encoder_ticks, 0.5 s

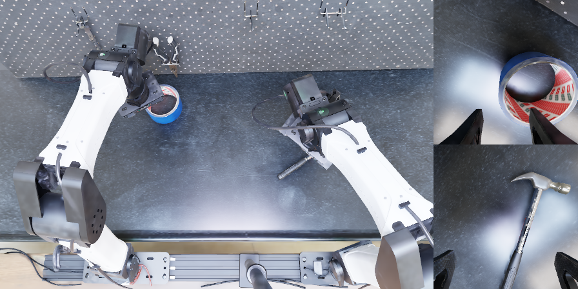R joints 20 88 60 -56 10 62, 279 -179 74, 16 -13 -98, -67 -74 -1, 84. L joints -8 106 85 -61 -4 -36, 376 206 93, 16 7 -99, 47 -88 2, 41. Camera 55 -9 872, 26 5 -96, 0 -100 -6
2276,3048,2735,1414,2160,2752,84,1957,3248,3015,1359,1997,1635,41

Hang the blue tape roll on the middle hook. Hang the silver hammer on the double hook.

2152,3090,2797,1317,2038,2784,85,1955,3250,3014,1348,1987,1628,42
